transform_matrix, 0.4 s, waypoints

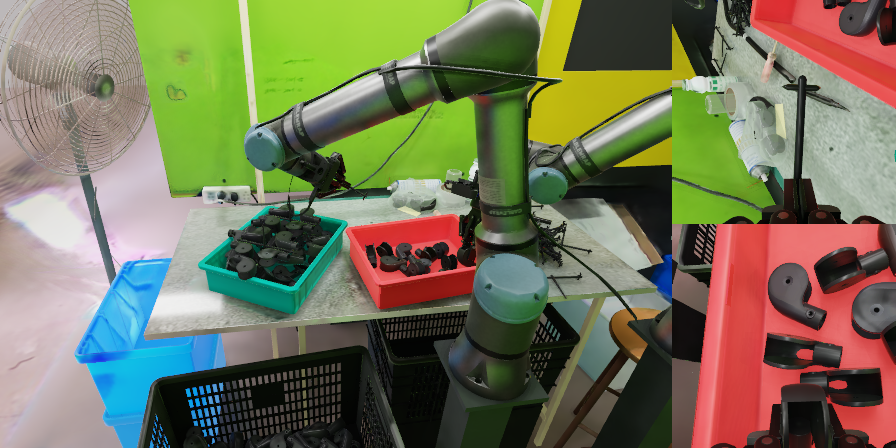R 290 153 78, -28 33 -90, 96 17 -24, 26. L 491 439 195, 42 -71 -57, -29 49 -82, 5. Camera -499 608 644, 86 -13 -50, -14 -99 1
right matrix: -0.073 0.957 -0.282 0.290 0.928 0.169 0.333 0.153 0.366 -0.237 -0.900 0.078; gripper: 0.026
left matrix: -0.862 -0.292 0.415 0.491 -0.507 0.495 -0.706 0.439 0.000 -0.819 -0.574 0.195; gripper: 0.005

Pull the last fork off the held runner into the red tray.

right matrix: -0.072 0.957 -0.282 0.289 0.928 0.168 0.332 0.154 0.365 -0.238 -0.900 0.074; gripper: 0.005
left matrix: -0.862 -0.292 0.415 0.491 -0.507 0.495 -0.706 0.438 0.001 -0.819 -0.574 0.195; gripper: 0.000
